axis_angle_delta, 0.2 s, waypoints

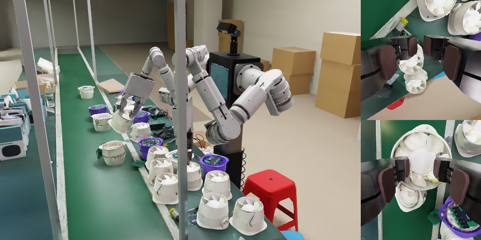R 562 -321 231, 38 -24 -89, -92 -3 -39, 66. L 442 433 252, -9 -4 -100, -63 -77 9, 24. Camera 901 1618 908, -32 -88 -34, -94 34 0

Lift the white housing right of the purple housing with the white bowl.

right position: 2.8 -0.9 3.5; rotation: -0.64 -0.77 0.06 15.6; gripper: 10.0
left position: 0.0 -0.5 -0.1; rotation: 0.23 0.58 -0.78 0.3; gripper: 2.5
